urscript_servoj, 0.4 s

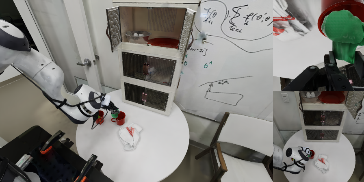R joints 57 78 -38 -119 0 199 86, 566 60 160, 48 -34 -81, 59 81 1, 31. Camera 117 -355 821, 68 38 -62, 49 -87 0
servoj([0.9936, 1.3549, -0.6576, -2.0803, -0.0068, 3.4778, 1.4984])
rq_move(166)

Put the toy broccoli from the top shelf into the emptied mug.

servoj([0.9885, 1.3830, -0.6886, -2.0386, 0.0067, 3.4805, 1.5261])
rq_move(254)
